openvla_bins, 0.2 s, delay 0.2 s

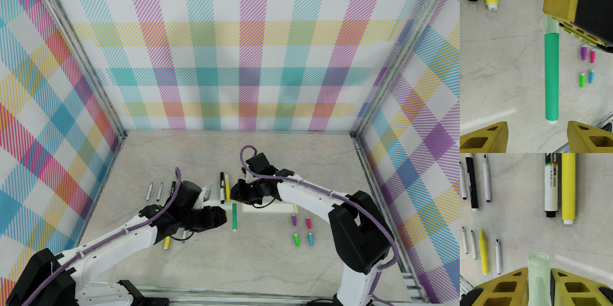R 19 160 859, -59 36 72, 80 36 47, 13. L -37 217 775, 64 25 73, 75 -39 -53, 43. Camera 868, -2 -63 -77

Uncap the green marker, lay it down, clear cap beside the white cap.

128 128 128 128 128 128 0 127 128 128 129 128 129 118
